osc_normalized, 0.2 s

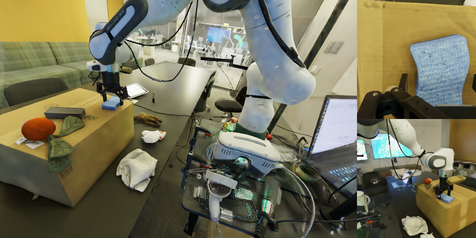R 659 23 271, 0 0 -100, -100 -10 0, 85. Camera 198 564 625, 17 -84 -52, -95 -28 15

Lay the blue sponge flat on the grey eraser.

[0.000, 0.000, 0.000, 0.000, 0.000, 0.000, -1.00]
